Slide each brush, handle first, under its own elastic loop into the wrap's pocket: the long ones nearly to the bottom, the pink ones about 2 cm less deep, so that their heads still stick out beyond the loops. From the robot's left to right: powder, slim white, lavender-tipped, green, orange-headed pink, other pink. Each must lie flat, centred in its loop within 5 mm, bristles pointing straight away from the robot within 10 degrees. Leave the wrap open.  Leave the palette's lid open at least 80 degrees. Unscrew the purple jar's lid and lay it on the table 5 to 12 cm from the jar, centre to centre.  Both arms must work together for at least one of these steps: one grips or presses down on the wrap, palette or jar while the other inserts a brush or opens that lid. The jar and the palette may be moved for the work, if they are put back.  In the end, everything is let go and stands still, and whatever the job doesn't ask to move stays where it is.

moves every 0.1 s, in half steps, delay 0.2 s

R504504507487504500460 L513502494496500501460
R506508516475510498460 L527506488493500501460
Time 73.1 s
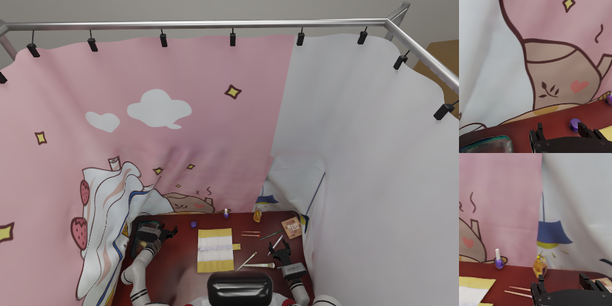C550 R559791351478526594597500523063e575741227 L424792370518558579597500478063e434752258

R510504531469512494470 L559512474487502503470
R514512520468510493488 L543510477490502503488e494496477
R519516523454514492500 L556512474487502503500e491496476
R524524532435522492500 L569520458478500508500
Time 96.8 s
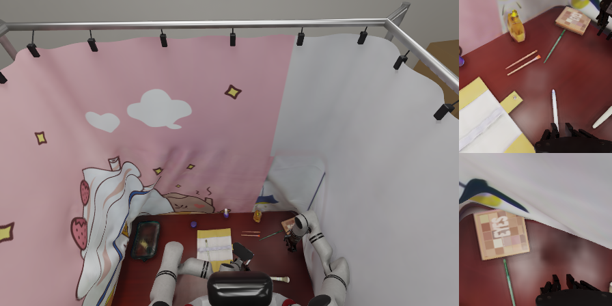C550 R578813351500600500521500402017e600730303 L520816330526591533579500438017e447730311

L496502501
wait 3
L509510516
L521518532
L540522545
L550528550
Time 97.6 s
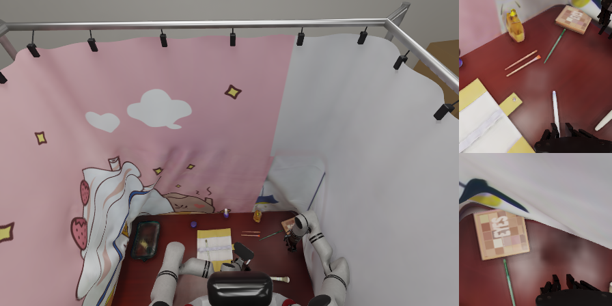C550 R578813351500600500521500402017e600730303 L521818332525591534579501438017e449730311

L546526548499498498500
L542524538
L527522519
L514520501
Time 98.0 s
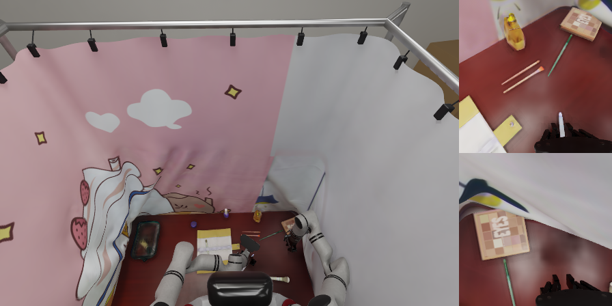C550 R578813351500600500521500402017e600730303 L529823343525591534579501439017e457730311

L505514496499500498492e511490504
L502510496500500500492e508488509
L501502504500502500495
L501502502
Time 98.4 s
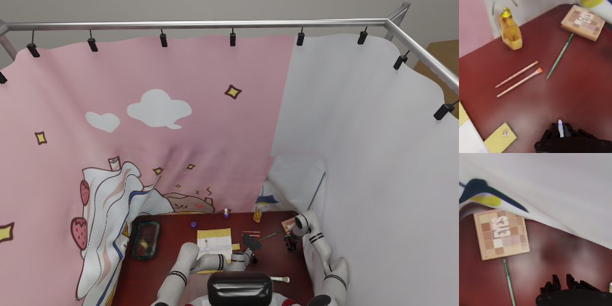C550 R578813351500600500521500402017e600730303 L531827344526591534579500439013e461730311

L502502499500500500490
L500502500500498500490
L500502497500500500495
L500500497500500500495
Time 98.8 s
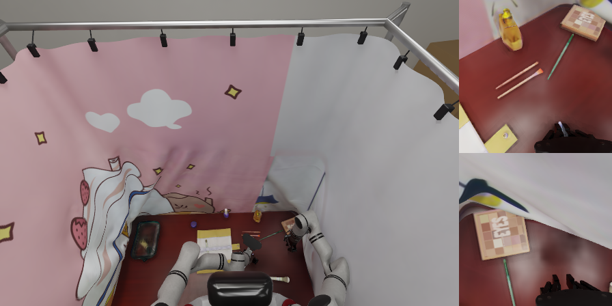C550 R578813351500600500521500402017e600730303 L531827344526591534579500439006e462729311

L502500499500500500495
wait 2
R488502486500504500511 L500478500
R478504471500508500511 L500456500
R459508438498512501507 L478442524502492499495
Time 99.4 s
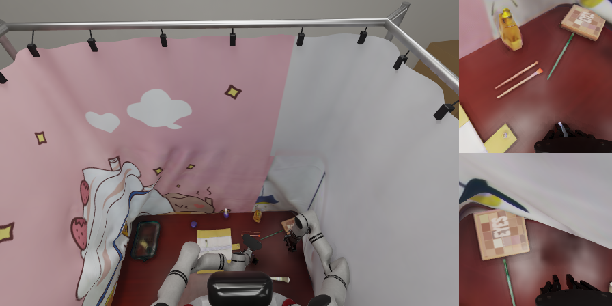C550 R578813351500600500521500402019e600731303 L531827344525591533579500439006e461728312

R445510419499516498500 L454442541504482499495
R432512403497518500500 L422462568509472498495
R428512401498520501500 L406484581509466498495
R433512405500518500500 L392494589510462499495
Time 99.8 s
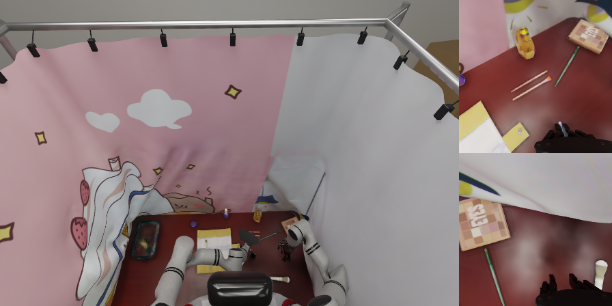C550 R568814338500600500510500400028e599737296 L526817348524590537584500446006e455724315

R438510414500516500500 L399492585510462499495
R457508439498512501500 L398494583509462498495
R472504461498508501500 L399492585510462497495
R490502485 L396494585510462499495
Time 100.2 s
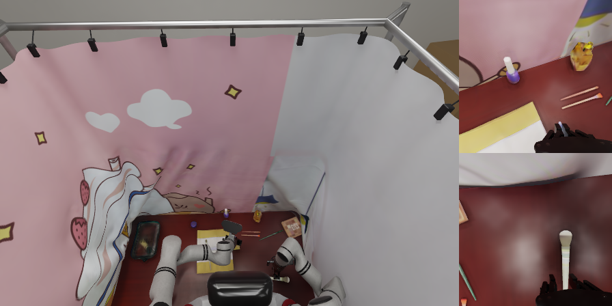C550 R555816320500600500497500400028e593745286 L506815365514587548595501470006e445724315

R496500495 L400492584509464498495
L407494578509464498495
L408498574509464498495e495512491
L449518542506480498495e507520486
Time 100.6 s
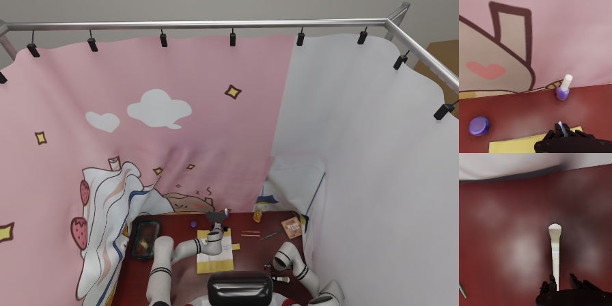C550 R552817317499600499494499400028e592746284 L485814382501583555600501497006e440725314

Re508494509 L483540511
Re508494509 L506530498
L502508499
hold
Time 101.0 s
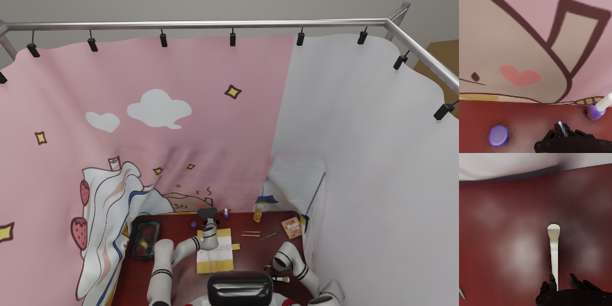C550 R552817316500600499493499400028e592746284 L475818390495582558600500509006e441727313

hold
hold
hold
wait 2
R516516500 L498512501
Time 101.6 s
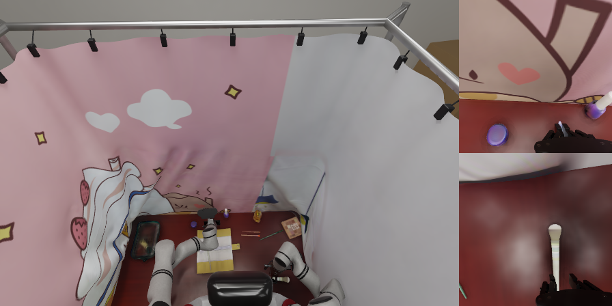C550 R553816317500600500494500400028e593746285 L476818390495582558600500509006e442728312

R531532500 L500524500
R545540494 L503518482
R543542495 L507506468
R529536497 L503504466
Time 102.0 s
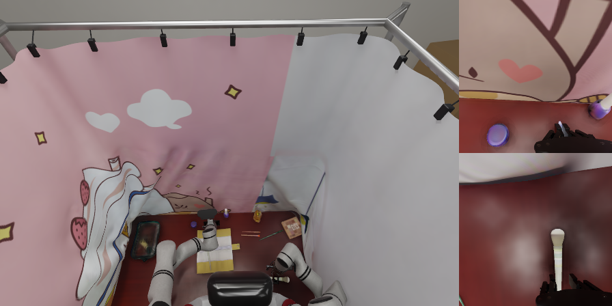C550 R556820317499600500494500400028e595745282 L475821390495581558600500509006e442729312

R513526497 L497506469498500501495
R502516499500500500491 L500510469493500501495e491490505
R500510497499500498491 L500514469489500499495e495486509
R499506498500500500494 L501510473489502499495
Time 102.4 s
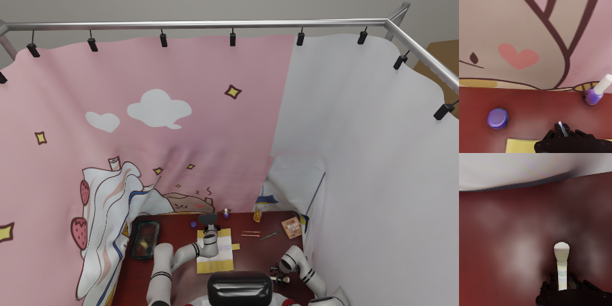C550 R561827317500600500494500400026e597745279 L477822382495582557600500509006e440730310

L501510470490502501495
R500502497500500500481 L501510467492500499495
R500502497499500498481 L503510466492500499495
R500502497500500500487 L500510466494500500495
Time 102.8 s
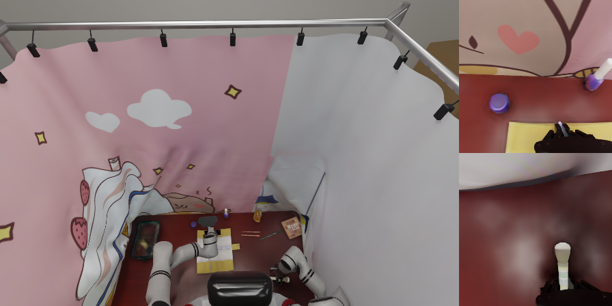C550 R561828317500600500494500400016e597745279 L477825376496586550600500508006e439729311

R500502497500500500487 L501508467494500500495
R499480498500500500487 L500506466
R499458498 L501504467
R467460517500478500490 L500504466
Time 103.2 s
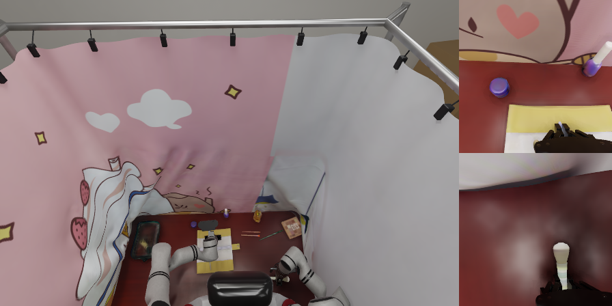C550 R560827316500600500494500400014e597745279 L478826369496588547600500508006e437730310

R437474527499456498490 L501502467
R398486541501438502490 L500502466
R382494547501426502490 L500502466
R381496548501430502490 L499502480
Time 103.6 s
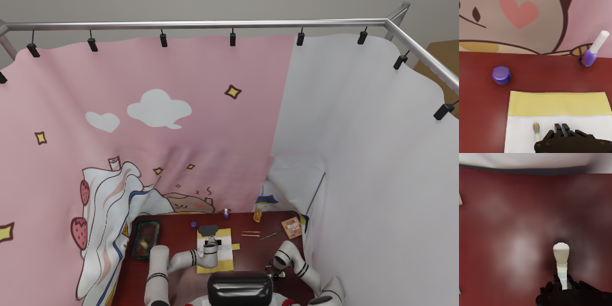C550 R552821320501600499516499401014e592744289 L478826363496588547600500508006e435731308

R387494543501436502490 L498502494
R418496530501454502490
R441496520501470502490
R475498508500486500490 Le503490510
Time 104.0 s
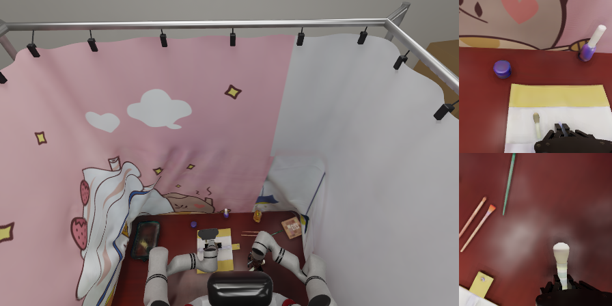C550 R531821328501600499559499420014e578740304 L478827360496588547600500508006e434732307

R487498503e498492510 Le503490510
hold
R501498504
hold
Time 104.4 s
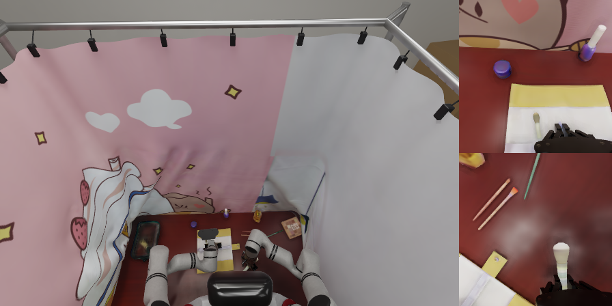C550 R525820329500600499567499426014e573738308 L478827360497588547600500508006e434731308

hold
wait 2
R501516502 L499498498498500501514
R498534501 L499494498498500501509
R497536497 L499494498500500500506
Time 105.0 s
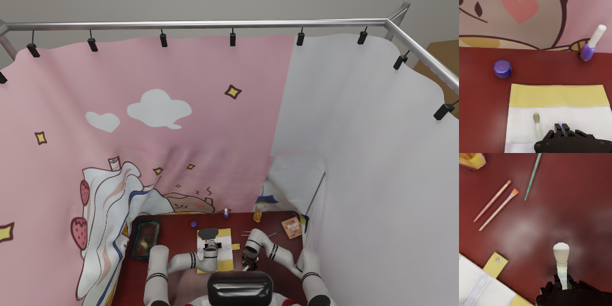C550 R526821330500600500567499426014e573738308 L478827359496588546600500508006e434731308

R496530495 L494498500
R497514497501498502515e506492508 L500476503
R497500497500500500515e510486515 L503452503
R500494503500500500512 L523438481496512498505
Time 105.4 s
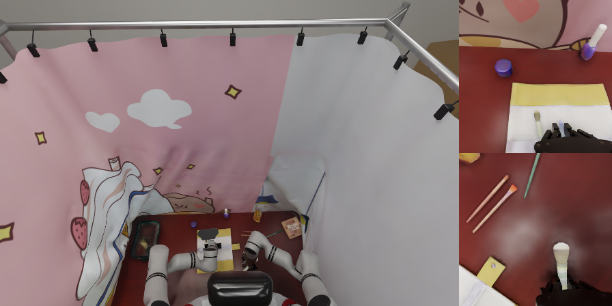C550 R526827330500600500567500426014e572739307 L478826358496589545600500509013e434730309

L540436454489526499505
R500480500 L550446432484536500500
R500460500 L552456425484538500500
R533456514500508500500e537476516 L544470440487530500500
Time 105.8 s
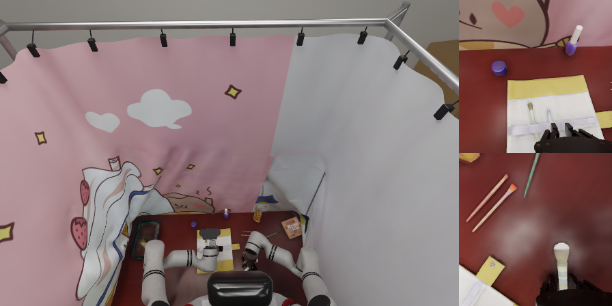C550 R526826330500600500567500426027e574737309 L482815350500592539600501496017e431725312

R567460527500518500500e560476509 L533478465492520499500
R602474540502526499500 L519486489499510498500e502504499
R612486540500530497500 L513490503e498508494
R617490540499532498500 L508494504
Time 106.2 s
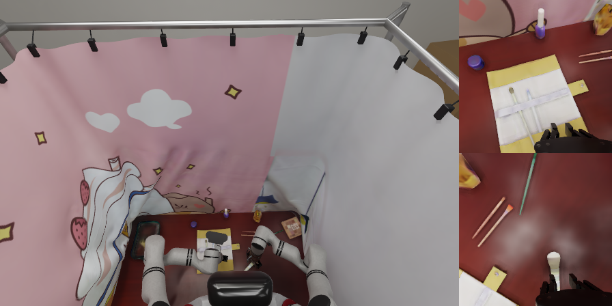C550 R533817334499600500561501420027e581733311 L489811338506595530598501478017e432721314

R613490541500532500500 L509494505
R614490543499532498500 L509494505
R611490542499530498500 L509494505
R599490537500528500500 L508496504
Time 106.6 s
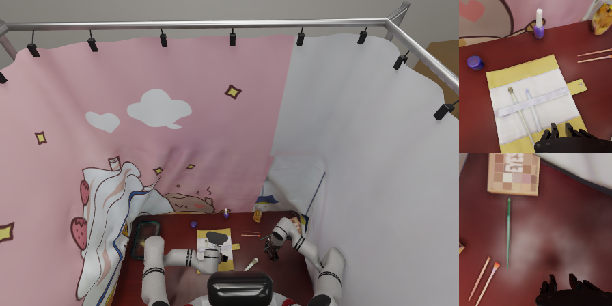C550 R556815342500600500541500409027e595729307 L489811338506595530598501478017e432722314

R588492530500524500500 L505498503
R559494521500516500500 L504498502
R536496514500512500500
R512500505
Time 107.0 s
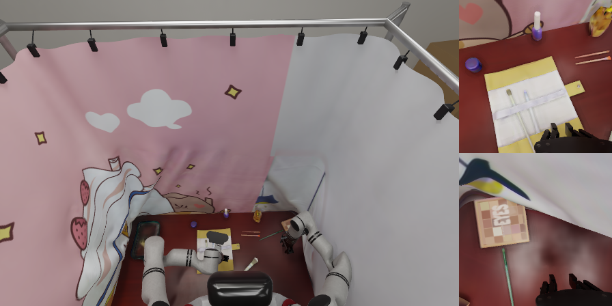C550 R575813350500600500524500403027e602725306 L490810338507595530597500477017e432722314

R504500502e499508496
hold
R499504496
R499502496
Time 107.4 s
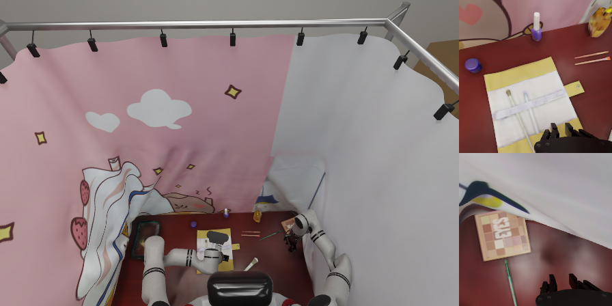C550 R578812351500600500520500402027e603725305 L490810339507595530597500477017e432722314

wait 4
L519504492502510499510
L536508483503522497510
L571514464506542495507
L596518456509554495500
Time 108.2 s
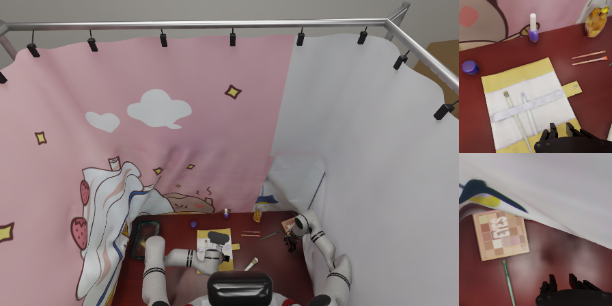C550 R578813351500600500520500402027e603725305 L492810338509595531596500473023e433722314

L608520448509560492500
L602520454509558492500e534530487
L573516465506542495500e523530484
L548512473502524496500
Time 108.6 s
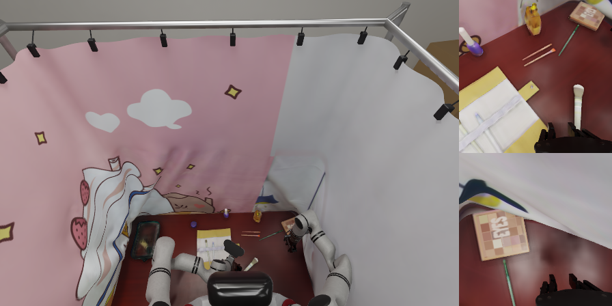C550 R578813351500600500521500402027e603725305 L511814329525592531578500438028e439725314

L518508490503512500500
L506502495
hold
hold
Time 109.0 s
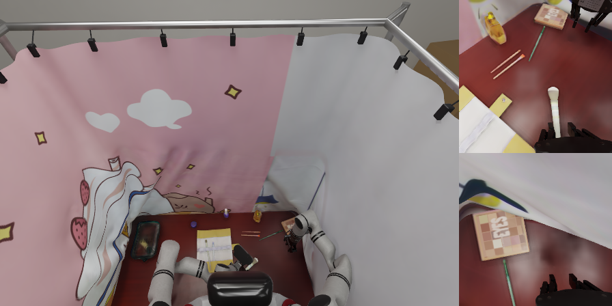C550 R578813351500600500521500402027e603725305 L520816325532591528567500426028e443728312

hold
L511510509
L522520520
L540526532499498498500
L551532536
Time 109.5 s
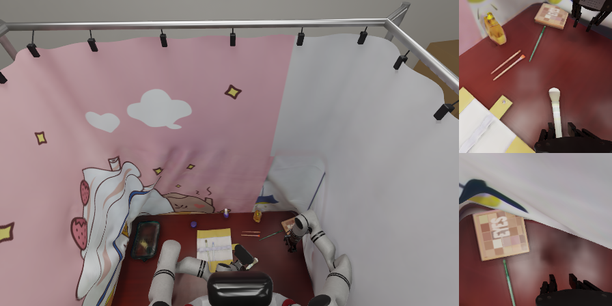C550 R578813351500600500521500402027e603725305 L521817327531591529567501426028e445729312

L546528530
L538524520
L522522513
L510520502
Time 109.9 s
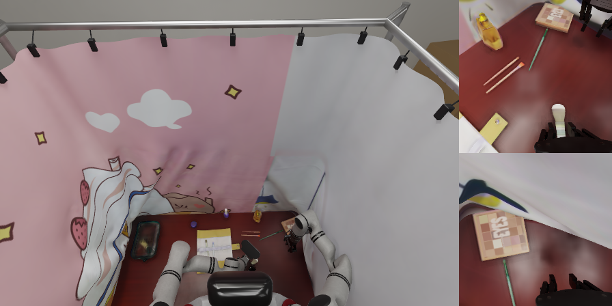C550 R578813351500600500521500402027e603725305 L529823334531591529568500426028e453730312

L503514497500498500492
L500508497500498500492
L499504498500500500494
L497504503
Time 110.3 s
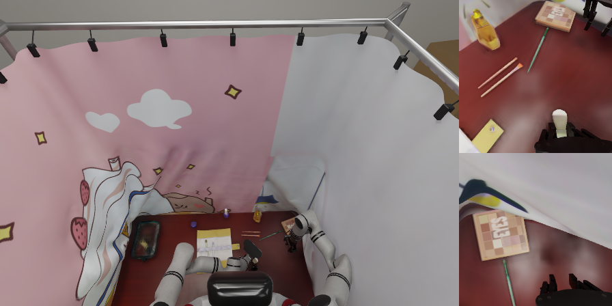C550 R578813351500600500521500402027e603725305 L532826335531590529568500427023e456731311

L498502501500500500480
L497502500498500501480
L499502498498500501484
L500502500500500500484
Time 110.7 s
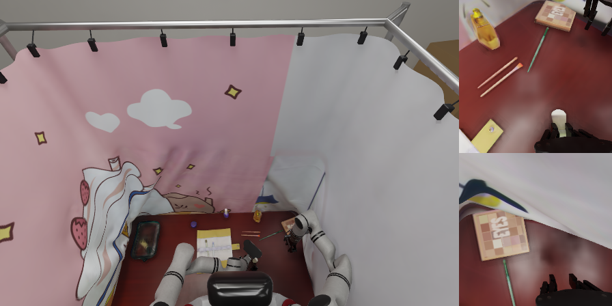C550 R578813351500600500521500402027e603725305 L531827335531590529568500427017e456731310

L500502500500500500484
hold
hold
R488500505504490499528 L499478498
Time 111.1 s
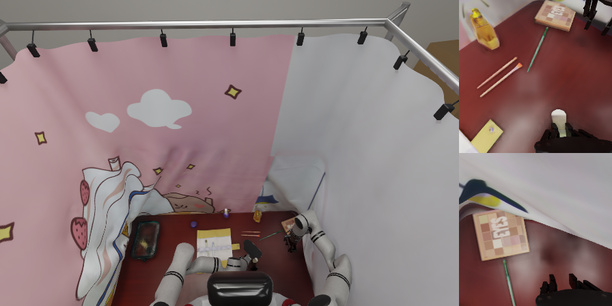C550 R578813351500600500521500402027e603725305 L532827335531590529568500426017e456731311

R477500506506482498528 L499454498
R451500513513464494517 L474440525503490497490
R430498522520448493500 L446442545504480499490
R408496528523438494500 L410466570508470501490
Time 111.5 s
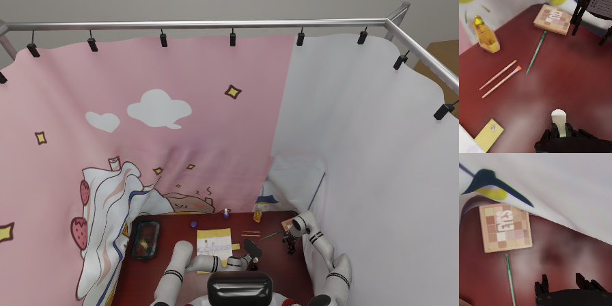C550 R575813351502600503530502405053e602726305 L531821334531591529569499427017e454729312

R408496528526434491500 L397486579510464497490
R402496530526430491500 L385496584509462498490
R402496530526432491500 L388496581509464498490
R399494530528432492500 L391492581510462497490
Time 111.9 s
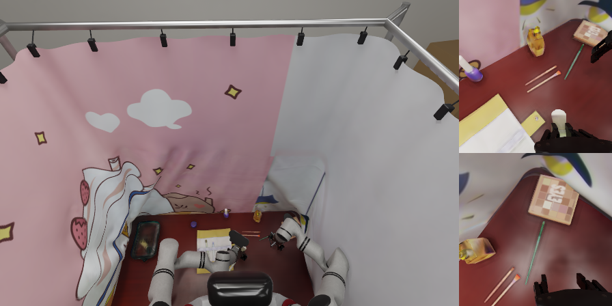C550 R558812356503598521570513430054e598728307 L514815348525588540583501444017e442727313

R400494527526432491500 L391494579510462497490e447512471
R403494527526432491500 L391494579509462498490e454512470
R400494527525432492500e474506509 L388496578509462498490
R401494528525432492500e474504509 L389494580510462497490
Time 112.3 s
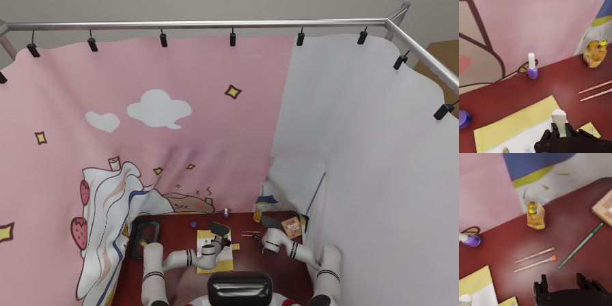C550 R539812362495592539596516476054e592729310 L491814364515585551595502469016e430728309

R401496525525432492500 L389492580510462497490
R404496526528432492500 L396494575509464498490
R406498524528432492500 L401496572509466498490
R401508528519452495500 L442518543506480498490
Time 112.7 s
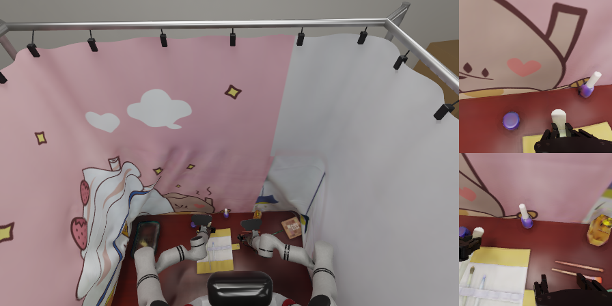C550 R519811367478585548595508529054e586729313 L469813380501581558600501497016e425729306

R395514533510472497500 L476536518503494500490
R393526528503484500500 L504528502
R397534524500494503500 L503508500
R434544511
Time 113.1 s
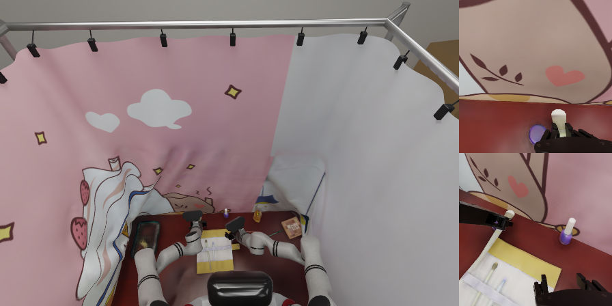C550 R500814374467580550583499556054e575728317 L458817388494579560600500509016e425730305

R462548495
R491540495 Le498488510
R495526497 Le499486511
R495512497 L500496506
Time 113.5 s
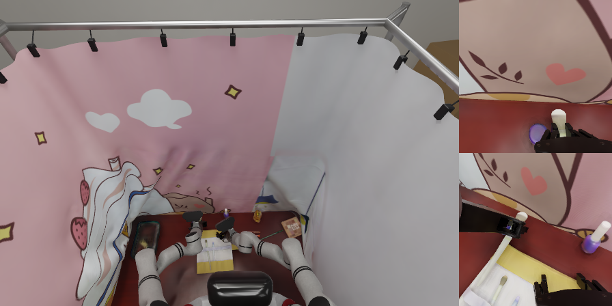C550 R490823377466580549582500557054e560730315 L458818388494579560600500509016e426730305

R499504498
hold
hold
hold
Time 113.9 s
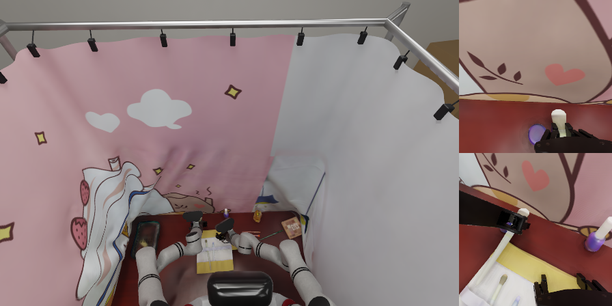C550 R489825377466580549582500558054e558731314 L458818388494579561600500509016e426729306

hold
hold
hold
hold
